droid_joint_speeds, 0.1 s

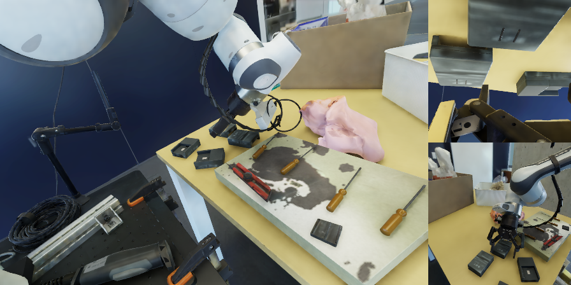R joints -27 67 43 -81 0 113 -118, 605 203 58, -37 62 -69, -86 -51 1, 87. Camera 294 -361 377, 39 78 -49, 81 -55 -22

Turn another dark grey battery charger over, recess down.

[-0.10, -0.31, -0.03, -0.43, -0.25, 0.05, -0.23, 0.00]
